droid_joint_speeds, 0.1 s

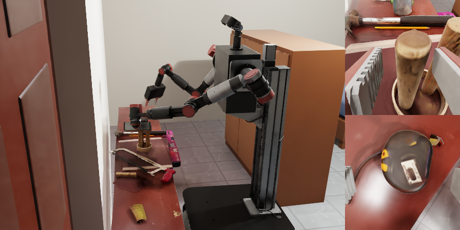R joints 121 -67 -65 -85 -5 98 20, 428 -653 94, 27 -36 -89, -80 -60 -1, 70. L joints -144 -113 98 -21 -57 67 90, 517 -62 136, -7 -88 -48, -100 7 1, 35. Camera 514 1775 889, -9 -93 -34, -99 10 0

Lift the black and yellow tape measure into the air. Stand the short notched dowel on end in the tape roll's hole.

[0.00, 0.00, 0.00, 0.00, 0.00, 0.00, 0.00, 0.00, 0.09, 0.03, 0.12, -0.33, 0.00, 0.14, -0.22, 0.51]
